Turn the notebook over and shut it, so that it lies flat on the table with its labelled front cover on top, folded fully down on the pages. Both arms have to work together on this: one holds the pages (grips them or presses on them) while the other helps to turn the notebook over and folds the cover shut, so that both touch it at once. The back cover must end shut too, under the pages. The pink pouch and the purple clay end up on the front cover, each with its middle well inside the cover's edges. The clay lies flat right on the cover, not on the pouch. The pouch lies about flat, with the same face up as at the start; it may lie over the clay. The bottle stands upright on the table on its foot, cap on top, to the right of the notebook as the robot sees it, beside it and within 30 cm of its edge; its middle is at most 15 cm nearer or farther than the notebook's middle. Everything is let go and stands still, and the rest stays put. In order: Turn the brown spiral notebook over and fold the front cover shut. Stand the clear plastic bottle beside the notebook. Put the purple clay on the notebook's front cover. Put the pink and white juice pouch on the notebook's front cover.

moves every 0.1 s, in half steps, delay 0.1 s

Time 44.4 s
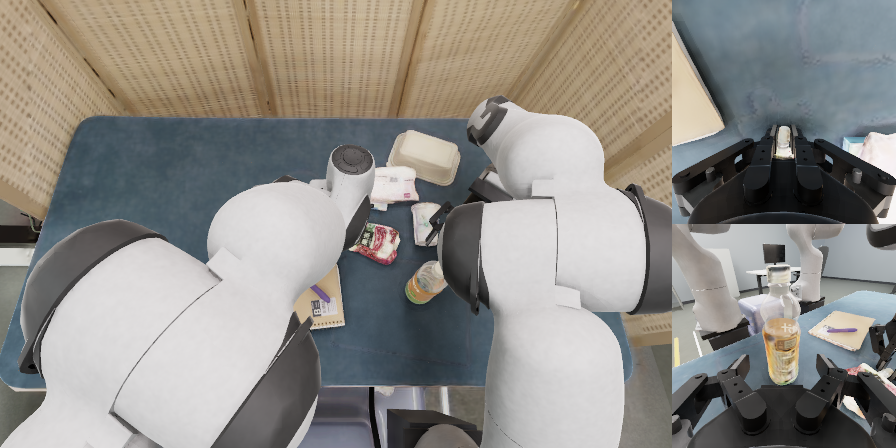C568 R559688305440534427423502564084e555588277 L508712331500600500519500598016e471571253

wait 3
L499456499
L497414497
L483404492503514500490
L467406488506526500490
L446434472507540501490
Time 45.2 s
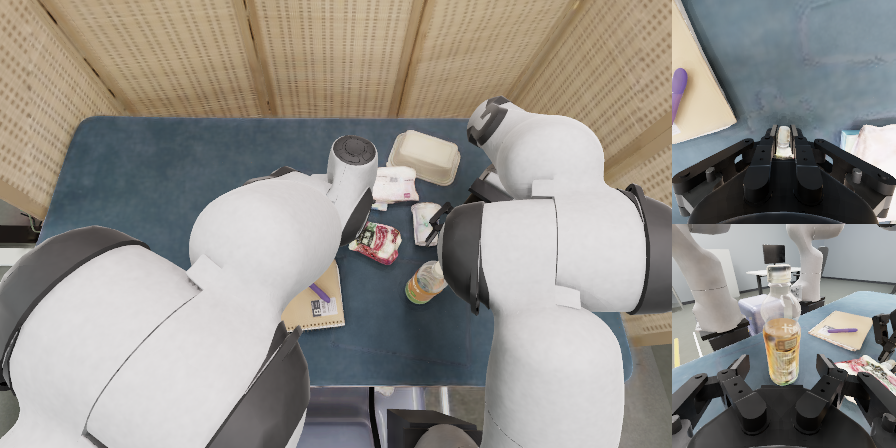C568 R559688305440534427423502564084e555588277 L508703329500600498524502597016e468567250

L427462460506548503490
L420482456506554503490
L420488459506556503490
L422488463507556501490
L423484464508556500490
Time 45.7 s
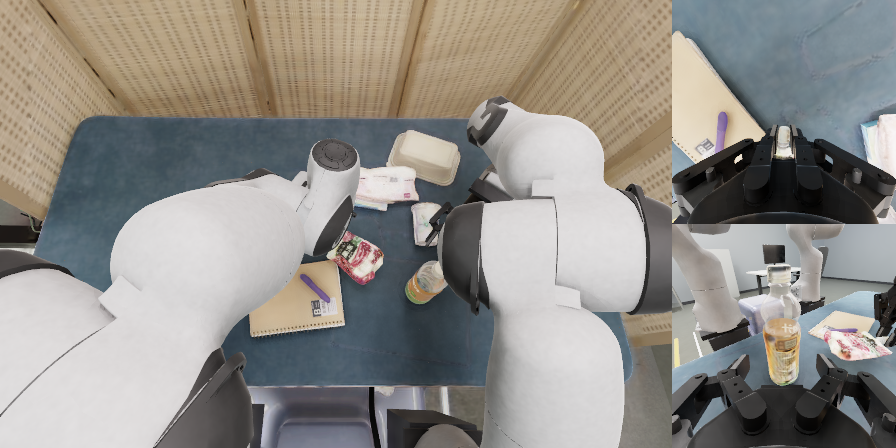C568 R559688305440534427423502564084e555588277 L495701321496600497553505585016e460560244

L426480464510556498490
L426478464510556498490
L427478463510556498490
L429478464510558498490
L429480464510558498490
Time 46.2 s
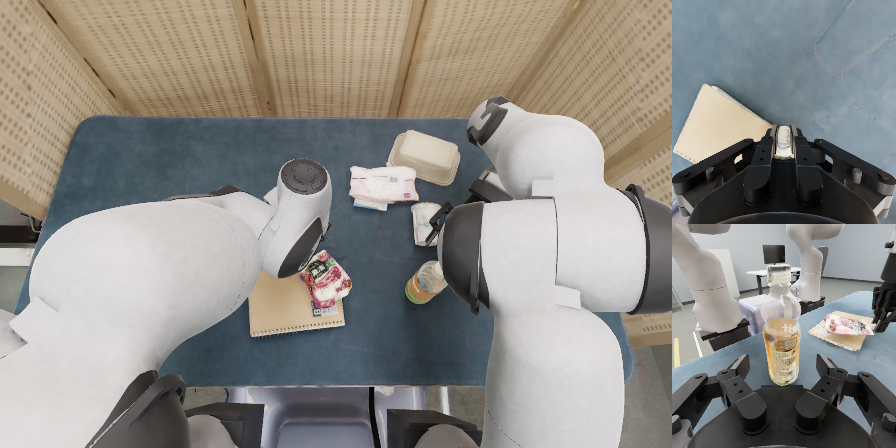C568 R559688305440534427423502564084e555588277 L483700313494600499577505564016e452556240

L429480464510558498490
L430482465508556497490
L433484465508554497490
L449502475508544497490
L463520483510532496490
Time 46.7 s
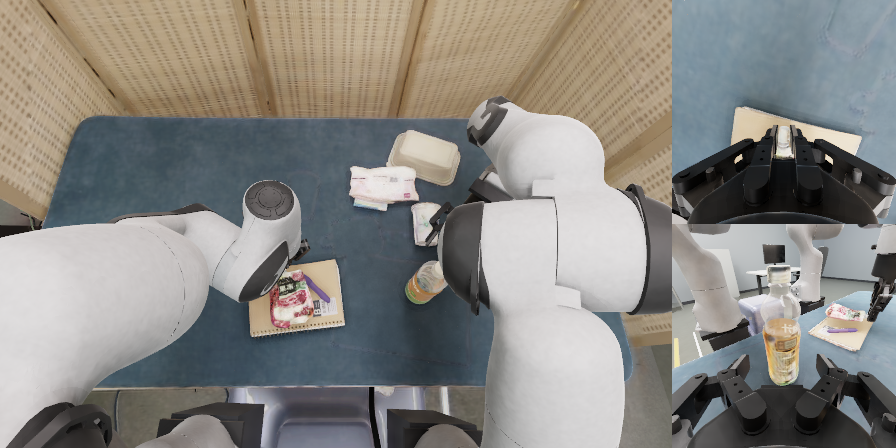C568 R559688305440534427423502564084e555588277 L469700304493600501595506532016e445552235

L482526496510520496490
L490528504508512497490
L496524513507508499490
L497522520507506499490
L499518521507504499490
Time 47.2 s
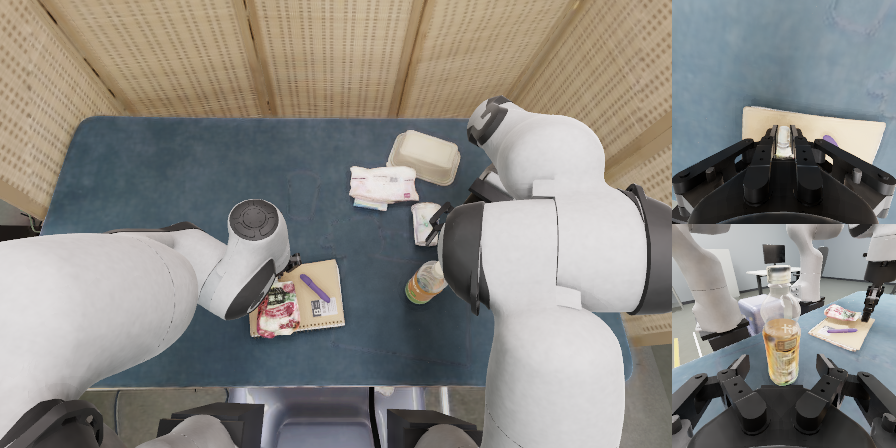C568 R559688305440534427423502564084e555588277 L467704301494600502597505525016e444552235

L500514520507504499490
L502510521507504499514
L502506521507504499509
L503502523506504497525
L503500523506504497518
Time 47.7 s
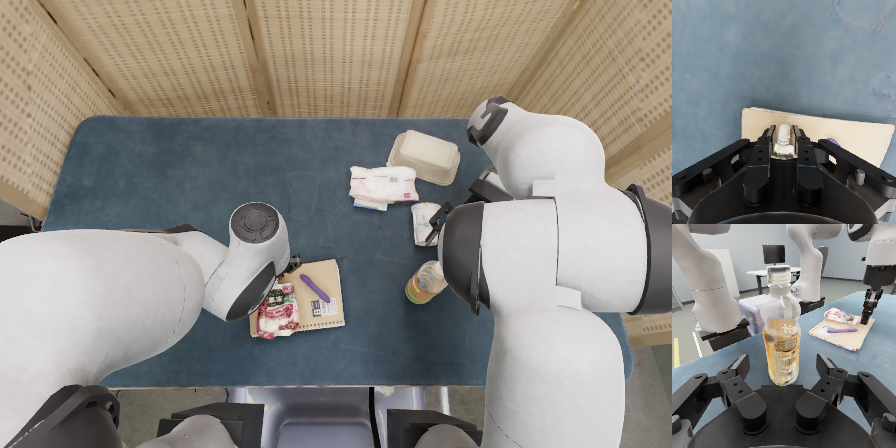C568 R559688305440534427423502564084e555588277 L466706301493600502597506524027e445553236

L503456523506502497514
L503412520506502497500
L503368517506502497540
L500334514506500497540
L497364509507496496540
